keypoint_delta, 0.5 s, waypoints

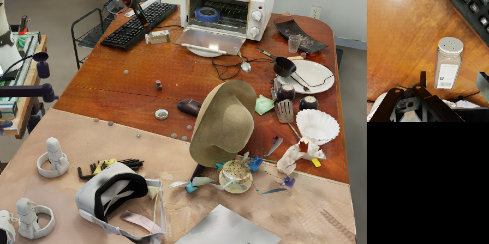R -156 915 1713, 40 91 10, -27 1 96, 69. Camera 1009, 0 65 76, 100 0 0

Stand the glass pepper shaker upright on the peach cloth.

R503509507501500496502499505
